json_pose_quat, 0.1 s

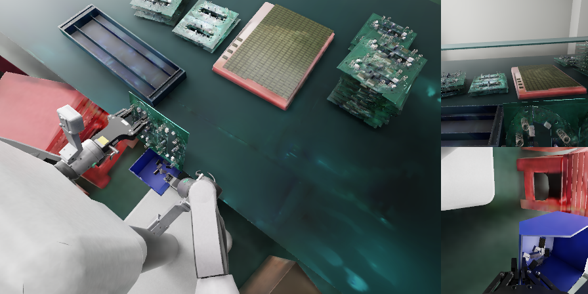R 209 49 -83, 0 57 -82, 1 82 57, 4. L 284 189 106, 98 0 -22, 0 -100 -2, 37. Camera 156 -191 701, 29 22 -93, 60 -80 0
{"right": {"position": [0.209, 0.049, -0.083], "rotation": [0.000, -0.005, -0.954, -0.301], "gripper": 0.004}, "left": {"position": [0.284, 0.189, 0.106], "rotation": [0.005, -0.780, 0.006, -0.626], "gripper": 0.037}}

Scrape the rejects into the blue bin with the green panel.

{"right": {"gripper": 0.000}, "left": {"position": [0.290, 0.190, 0.114], "rotation": [0.005, -0.776, 0.007, -0.630], "gripper": 0.000}}
